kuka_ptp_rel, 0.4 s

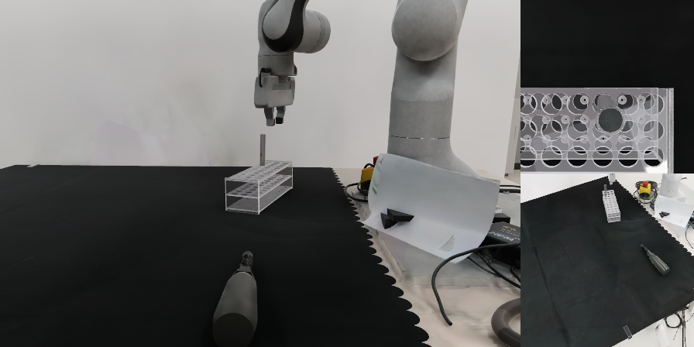R joints -20 -10 -23 -161 -8 152 28, 280 -245 190, 0 0 -100, -31 -95 0, 52. Camera 255 797 272, 6 -98 -21, -100 -6 0

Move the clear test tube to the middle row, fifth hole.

PTP_REL {A1 2.21, A2 6.30, A3 -0.53, A4 2.83, A5 8.12, A6 2.96, A7 -5.66}
GRIP(51.6)
